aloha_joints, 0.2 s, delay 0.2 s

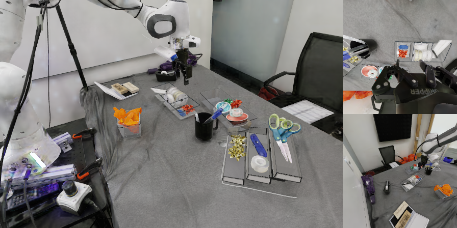R joints 38 34 -39 -101 28 127 -18, 662 53 192, 3 2 -100, -6 100 2, 67. Camera 246 -732 618, 33 75 -57, 89 -44 -7
[0.670, 0.602, -0.689, -1.761, 0.490, 2.222, -0.316, 0.80]

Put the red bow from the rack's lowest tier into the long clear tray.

[0.689, 0.585, -0.702, -1.785, 0.458, 2.202, -0.274, 0.80]
